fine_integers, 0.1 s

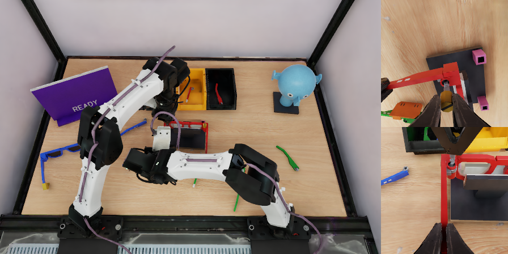R 260 78 106, 81 -2 -59, -2 -100 0, 5. L 340 65 142, -2 -1 -100, 96 -27 -2, 11. Camera -164 -6 964, 50 -1 -87, 0 -100 1
26011,7771,10615,27941,-216,14140,515,33982,6523,14187,-24954,-18990,304,1149

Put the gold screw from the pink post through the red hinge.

26010,7771,10616,27943,-227,14147,0,33854,6654,12872,-24974,-19015,255,0
